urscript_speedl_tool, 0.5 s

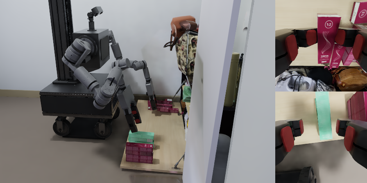R -8 811 1518, 31 95 -5, -23 2 -97, 106. L 166 926 2047, 25 97 -2, 14 -2 99, 17. Camera 973, 0 34 94, 100 0 0

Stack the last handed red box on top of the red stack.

speedl(in_tool([0.066, -0.190, -0.023, -0.14, -0.43, 0.98]), a=5) # right
rq_move(1) # right
speedl(in_tool([0.039, -0.230, -0.105, 0.18, -0.03, 0.69]), a=5) # left
rq_move(235) # left
